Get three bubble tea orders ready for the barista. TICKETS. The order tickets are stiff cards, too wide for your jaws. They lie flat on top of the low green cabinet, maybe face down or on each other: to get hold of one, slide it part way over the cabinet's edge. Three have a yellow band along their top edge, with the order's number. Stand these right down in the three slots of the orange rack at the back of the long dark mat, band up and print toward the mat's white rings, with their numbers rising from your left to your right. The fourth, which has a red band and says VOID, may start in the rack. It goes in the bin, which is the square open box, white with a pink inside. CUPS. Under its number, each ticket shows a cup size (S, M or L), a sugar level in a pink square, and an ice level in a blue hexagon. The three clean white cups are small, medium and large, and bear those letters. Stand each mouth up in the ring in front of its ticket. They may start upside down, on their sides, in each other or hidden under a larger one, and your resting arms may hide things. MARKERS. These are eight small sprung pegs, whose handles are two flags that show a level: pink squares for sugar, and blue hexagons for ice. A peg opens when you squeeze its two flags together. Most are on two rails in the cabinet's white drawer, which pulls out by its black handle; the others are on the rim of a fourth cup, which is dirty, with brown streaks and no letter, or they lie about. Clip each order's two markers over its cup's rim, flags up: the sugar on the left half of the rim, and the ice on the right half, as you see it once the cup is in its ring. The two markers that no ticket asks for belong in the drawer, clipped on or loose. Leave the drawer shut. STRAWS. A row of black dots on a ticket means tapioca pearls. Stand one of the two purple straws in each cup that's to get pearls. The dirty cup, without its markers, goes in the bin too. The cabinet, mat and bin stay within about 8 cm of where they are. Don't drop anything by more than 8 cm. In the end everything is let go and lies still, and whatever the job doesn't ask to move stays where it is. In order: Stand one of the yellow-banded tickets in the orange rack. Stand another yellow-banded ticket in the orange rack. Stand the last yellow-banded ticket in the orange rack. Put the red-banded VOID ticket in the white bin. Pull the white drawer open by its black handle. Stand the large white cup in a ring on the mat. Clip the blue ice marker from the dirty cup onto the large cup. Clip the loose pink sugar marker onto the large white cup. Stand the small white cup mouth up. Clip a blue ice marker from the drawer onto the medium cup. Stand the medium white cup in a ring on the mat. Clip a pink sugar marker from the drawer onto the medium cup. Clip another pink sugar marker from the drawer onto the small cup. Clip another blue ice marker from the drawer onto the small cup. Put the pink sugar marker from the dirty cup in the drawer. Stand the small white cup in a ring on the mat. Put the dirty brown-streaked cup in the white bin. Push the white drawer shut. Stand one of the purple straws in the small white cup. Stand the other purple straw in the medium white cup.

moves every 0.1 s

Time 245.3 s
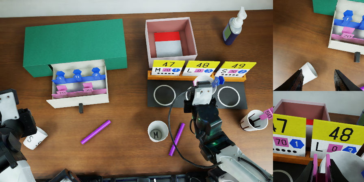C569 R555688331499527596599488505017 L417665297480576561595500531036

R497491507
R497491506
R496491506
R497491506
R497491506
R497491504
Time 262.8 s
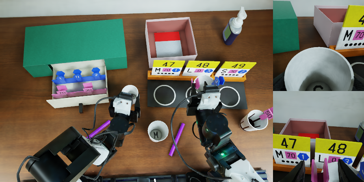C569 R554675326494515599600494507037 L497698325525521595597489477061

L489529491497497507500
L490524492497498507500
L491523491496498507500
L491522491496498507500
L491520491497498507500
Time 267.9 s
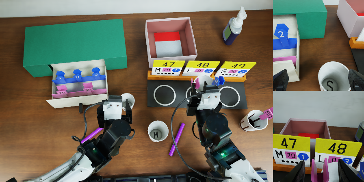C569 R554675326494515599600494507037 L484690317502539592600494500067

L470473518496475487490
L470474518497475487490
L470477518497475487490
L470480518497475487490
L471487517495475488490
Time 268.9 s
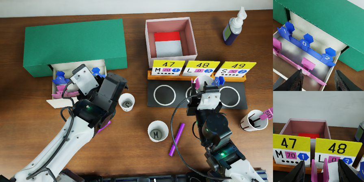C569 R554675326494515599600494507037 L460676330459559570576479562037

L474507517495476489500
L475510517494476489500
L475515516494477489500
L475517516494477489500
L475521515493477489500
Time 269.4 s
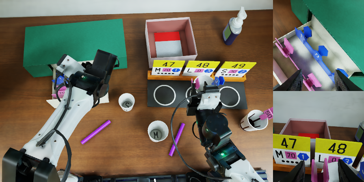C569 R554675326494515599600494507037 L449678336447569549550479584037

L475523515493477489500
L476526515493477489500
L476528514493477490500
L478528514493478490500
L481527512494480491500
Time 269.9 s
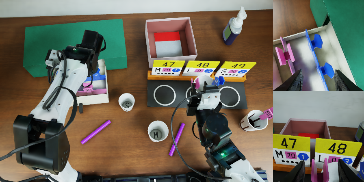C569 R554675326494515599600494507037 L438686343444579526521483596037

L484524509495483492500
L490519505496489495500
L492517503496491496500
L492517502495492496500
L490518503495492496500
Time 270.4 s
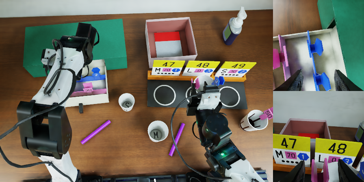C569 R554675326494515599600494507037 L434689345446583516506485599037

L490519502495492497500
L492518501495493497500
L492517501495493497500
L492517501495494497500
L492516501495495497500
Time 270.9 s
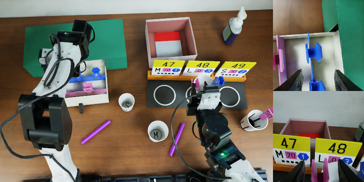C569 R554675326494515599600494507037 L431692347447584510498487599037

L495515499495496498500
L497513498496497498500
L498512497496498499500
L497512497496499499500
L497512497496499499500
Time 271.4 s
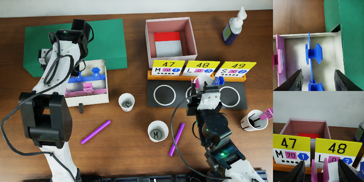C569 R554675326494515599600494507037 L431693347448585508495488599037

L497510498497499499500
L498507498
L499503498
L500501499
L500502499
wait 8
L499503498
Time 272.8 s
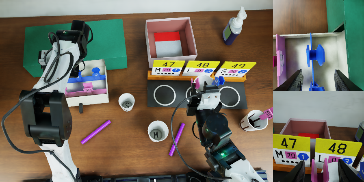C569 R554675326494515599600494507037 L430695347449586506495490599037

L498505498498500501500
L496507498497499501500
L494508500
L493509501498499501500
L492509500497498501500
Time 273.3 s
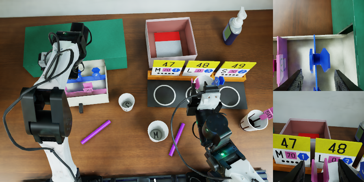C569 R554675326494515599600494507037 L429699346449586501493494600037

L492510500497498501500
L493509502498498500500
L493505503499499500500
L495503503500499500500
L496503504500499500500
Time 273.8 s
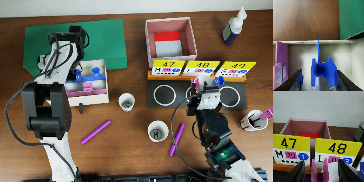C569 R554675326494515599600494507037 L426704345448586496490499600037

L496503504500499500500
L496504505500499500500
L496501505
L498498506
L499495507
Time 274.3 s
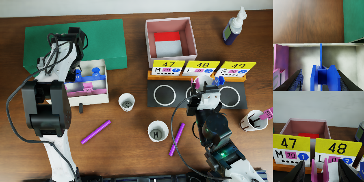C569 R554675326494515599600494507037 L425706344449585493489502599037

L500495507
L500495507
L500495506
L500496504
L500498503
L500498502
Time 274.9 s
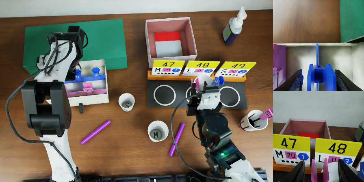C569 R554675326494515599600494507037 L425705345449586494489500599037

hold
hold
hold
L500500500499500501494
L500500500499500501494
L500500500500500500488
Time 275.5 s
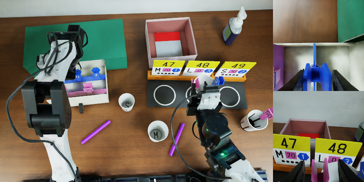C569 R554675326494515599600494507037 L425705346449586495489499599029

L500501498499500500488
L500501498499500500488
L500501498499500500488
L500500499500500500490
L500500499500500500490
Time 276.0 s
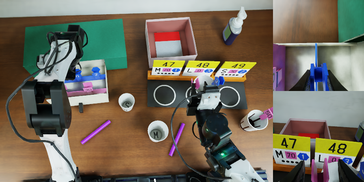C569 R554675326494515599600494507037 L425705346449586495489499599017

L500500499500500501494
L500501499500500500494
L500497498500500500494
L500494498501500500504
L500489497502500500500
L500485496504500500500
L500480495505500500500
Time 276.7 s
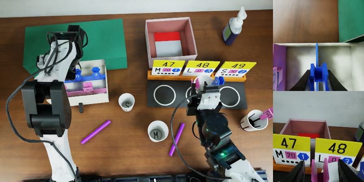C569 R554675326494515599600494507037 L425705345449586495489500599017

L500476495506500500500
L500473497507500500500
L500473497507500500500
L500479497505500500500
L500484497504500500500
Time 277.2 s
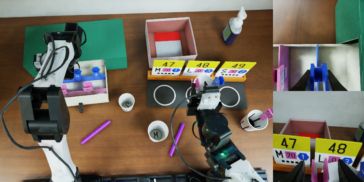C569 R554675326494515599600494507037 L425700345449586499489495599017

L500488497
L500488496
L500488496
L500488497
L500489499
L500494499
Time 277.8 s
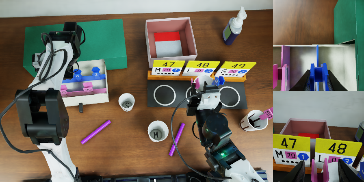C569 R554675326494515599600494507037 L425697345449586501489492599017

hold
hold
hold
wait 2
R506499497497501501500 L508490497500506501500
R513497495494502501500 L515479493501511501500
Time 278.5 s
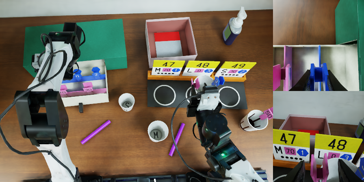C569 R555679324495521598599492507037 L425696343449586501490493599017

R522488493493504504500 L522468491502517501500
R525475493494505507500 L528462491504521502500
R519471496497504507500 L523471493502519502500
R520472495496504508500 L523475491501520502500
R525476492492504507500 L524477489500522502500
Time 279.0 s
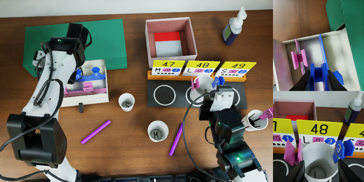C569 R566678320503538592600494500037 L433683338450585516513489599017

R519478495495503506500 L520483493501518502500
R519473495495503507500 L522482493503519501500
R524477491490503506500 L525484489502521501500
R532474488488505506500 L531486483502525501500
R532474490488503506500 L534486483504527500500
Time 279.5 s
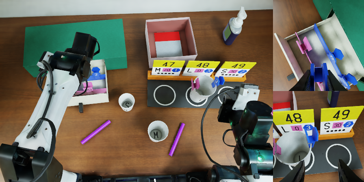C569 R581673313511556582599500487037 L442675332455583533538484591017

R517479496493499504500 L524492489502520500500
R516481496493498503500 L526498488501520500500
R522482491489499503500 L531503486501522500500
R519482495493500501500 L527504488500518499500
R520480497494499500500 L529502487502518499500
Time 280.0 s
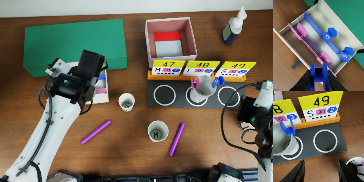C569 R591671309511571569598504480037 L451672325465581546559481579017

R524484492490500501500 L533506485502520499500
R523482495493501500500 L529507487501517500500
R512484502499498498500 L531507487501517500500
R502489502501496498500 L535509486501519500500
R501489502502497498500 L533510485500517500500
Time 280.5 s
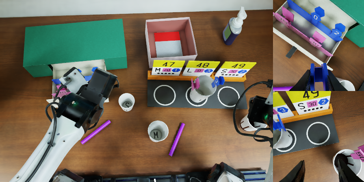C569 R596669307511578562598503479037 L463675318476580556575479563017

R501490502502498499500 L535508485500518500500
R501491502 L539509485500519500500
R501491501 L535509487500517500500
R501493501 L536507487499519501500
R500496501 L540506487499521501500
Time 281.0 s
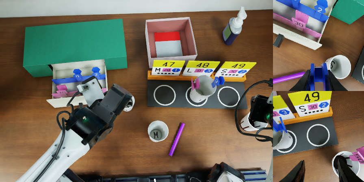C569 R597667307511577563598503480037 L476677312489579560587479544017

L532505491499517501500
L530503492498518501500
L531502492498521502500
L535499491499525502500
L535498491499527503500
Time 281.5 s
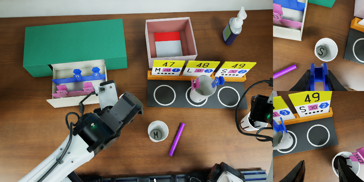C569 R597666307510577563598503480037 L486678308502580561596482521017

L531496492499528503500
L529494492500529503500
L528493492501530503500
L527493492501531503500
L527495490501531504500
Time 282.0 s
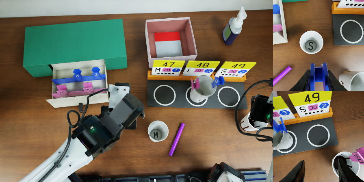C569 R597666307510577563598503480037 L494676305517580557599487490017

L527496489501531504500
L527497487502531504500
L528498486502531504500
L530500483503530504500
L531503481503530504500
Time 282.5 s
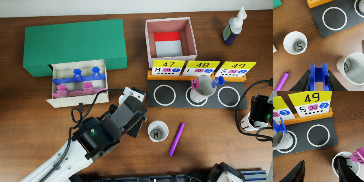C569 R597666307510577563598503480037 L501676300530580552590494457017

L534507477503530504500
L534510474503530504500
L538510471503529503500
L540511469504527502500
L532510476502520502500
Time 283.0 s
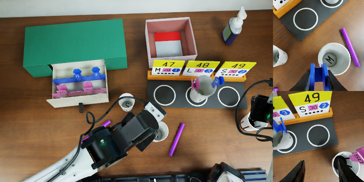C569 R597666307510577563598503480037 L513677290544578545570501429017

L527513479501517503500
L526513482501515502500
L527513481501514501500
L523512483501512502500
L517511487500509502500
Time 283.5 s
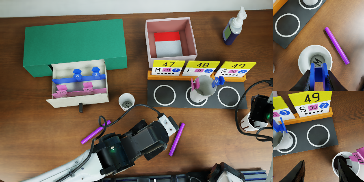C569 R597666307510577563598503480037 L521680284550577540558504419017

L515511490499507502500
L514513492499506502500
L514514492498506502500
L513514491498506503500
L513513491498506502500
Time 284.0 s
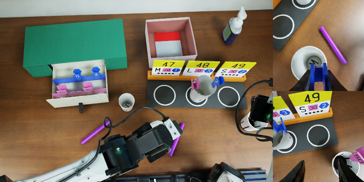C569 R597666307510577563598503480037 L524682282550578538555506416017

L514512491499506502500
L513511492499505502500
L510511493498504502500
L509508495498503501500
L508506496499503501500
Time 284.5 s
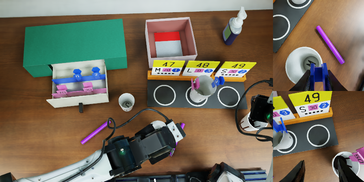C569 R597666307510577563598503480037 L525684281550578537552506415017

L508506496499503501500
L508506496499503501500
L508506496499503501500
L506505496
L505501497
L503499498
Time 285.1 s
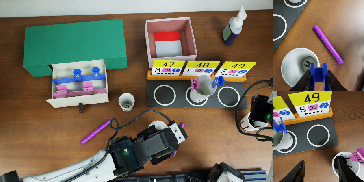C569 R597666307510577563598503480037 L527686280550579536551507414017

L502499499
L502499500
L502498500
hold
L501498500
L501498500
L501498500
L501498501
L501498501
L501498500
L502499502
L504501503499499500500
L503502502
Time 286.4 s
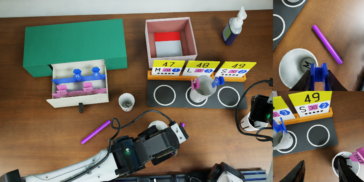C569 R597666307510577563598503480037 L527686280549580535550506414017

L502502502499499501500
L501501502
L501501502
L500503502499499501500
L500504502
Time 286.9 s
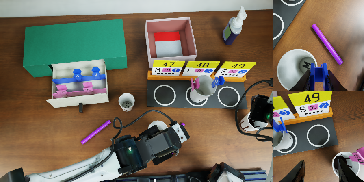C569 R597666307510577563598503480037 L528688280548581534550506414017

L500505502499499502500
L500505501
L500507502500499502500
L500508503500499502500
L500509503500499503500
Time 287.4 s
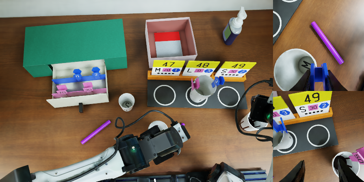C569 R597666307510577563598503480037 L528690281546582533550507413017

L499510503500499504500
L499507503500499503500
L500506503
L500506503501499502500
L500505503
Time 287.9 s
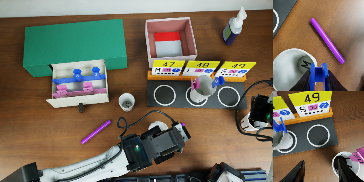C569 R597666307510577563598503480037 L529693281544584532549507413017

L499504503
L499501503
L499500503
L499500502
L499500502
L499500502
L499500502
L499501502
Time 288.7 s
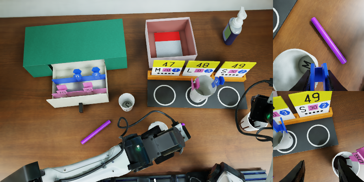C569 R597666307510577563598503480037 L528694281543584533550508414017

hold
hold
hold
L499501500500500501520
L499501500500500501520
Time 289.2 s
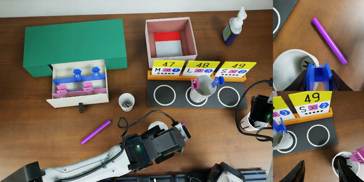C569 R597666307510577563598503480037 L528694281543584533550509414030

L499501500500500501512
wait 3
L498495498500500498500
L496489497501500497500
L494481495502501494500
L492474494503501492500
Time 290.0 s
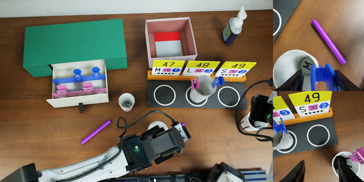C569 R597666307510577563598503480037 L528691281546582535550509414036

L491467494503501492500
L490467493502501495500
L493477495501500497500
L500481498501500495500
L500487500501500496500
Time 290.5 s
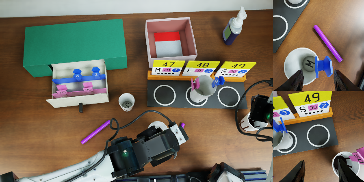C569 R597666307510577563598503480037 L526683279549579536550508414036

L499491499
L499491499
L499491499
L500492499
L500496500
